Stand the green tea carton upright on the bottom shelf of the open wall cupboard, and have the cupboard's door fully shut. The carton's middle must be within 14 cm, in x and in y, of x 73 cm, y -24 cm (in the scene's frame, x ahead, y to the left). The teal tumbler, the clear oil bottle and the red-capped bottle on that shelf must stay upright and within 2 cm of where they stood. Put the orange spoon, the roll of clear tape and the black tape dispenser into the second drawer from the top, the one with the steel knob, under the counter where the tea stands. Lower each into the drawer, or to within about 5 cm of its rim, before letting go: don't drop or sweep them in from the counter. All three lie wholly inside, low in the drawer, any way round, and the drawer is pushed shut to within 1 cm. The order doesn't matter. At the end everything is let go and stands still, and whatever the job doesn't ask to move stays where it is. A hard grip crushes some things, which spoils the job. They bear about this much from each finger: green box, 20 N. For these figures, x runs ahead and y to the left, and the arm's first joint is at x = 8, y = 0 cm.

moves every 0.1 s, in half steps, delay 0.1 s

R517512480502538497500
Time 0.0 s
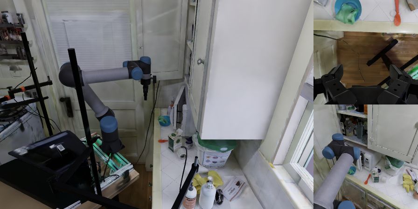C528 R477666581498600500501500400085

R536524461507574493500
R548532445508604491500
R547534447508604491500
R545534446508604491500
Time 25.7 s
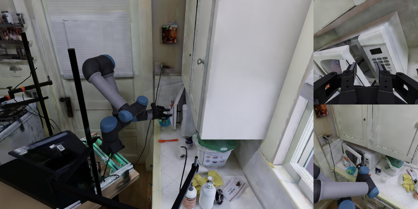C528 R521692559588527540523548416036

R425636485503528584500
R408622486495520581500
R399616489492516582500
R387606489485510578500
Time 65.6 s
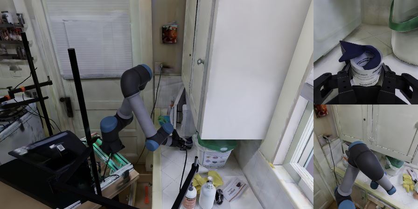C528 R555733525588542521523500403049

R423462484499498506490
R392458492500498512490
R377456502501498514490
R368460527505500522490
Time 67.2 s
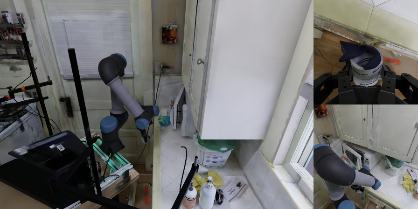C528 R474742541516598490537485408049

R479632447452484506490
R493630439455490493490
R495628431455492489490
R500616420456500480490
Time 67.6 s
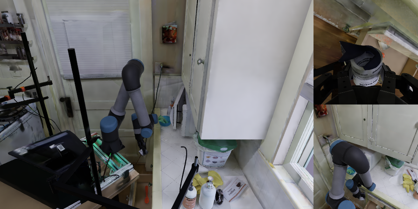C528 R472768528521589460542455421049

R500608411454506476490
R497578416462512474490
R496556427469512478490
R494528449479510485490
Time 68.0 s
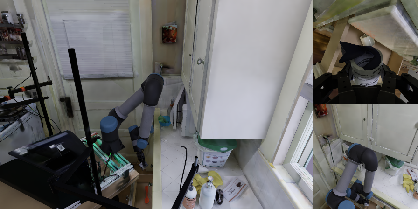C528 R473781515530575441530434431049

R492520463485508491490
R494510482493504496490
R495506492
R496502500
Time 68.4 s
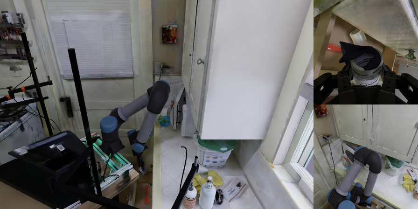C528 R472783510531569435525428435049

R496502500
R496502500
hold
hold
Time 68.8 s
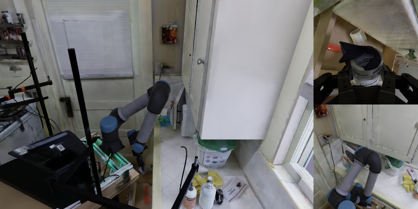C528 R472783510531569435525428435049

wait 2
R503508495
R505518491
R510534483
R513544480
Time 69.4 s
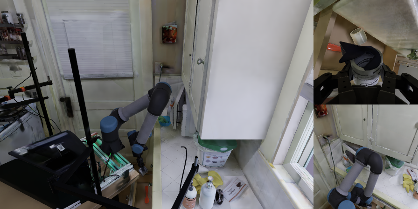C528 R473787509531569435525428435049

R516550474
R515550476
R514544478
R513538482
